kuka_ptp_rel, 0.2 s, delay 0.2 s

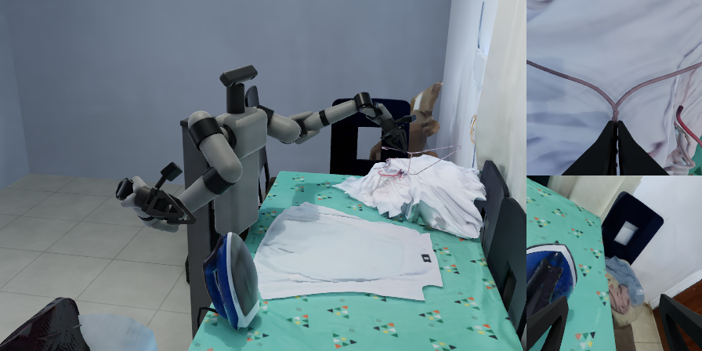R joints 43 19 109 -126 38 8 -82, 198 -526 303, 98 1 -21, 13 -81 57, 73. L joints 21 70 61 -108 31 63 -62, 452 554 210, 65 -13 -75, -19 -98 0, 4. Torso joints 640. Base. Camera 972 -1571 880, -44 83 -34, 88 47 0

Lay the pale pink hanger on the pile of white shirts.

R: PTP_REL {A1 2.45, A2 -4.63, A3 -1.53, A4 1.28, A5 2.38, A6 3.77, A7 -2.61}
R: GRIP(73.9)
L: PTP_REL {A1 0.00, A2 -0.34, A3 -0.43, A4 0.00, A5 0.00, A6 -0.45, A7 0.40}
L: GRIP(0.0)
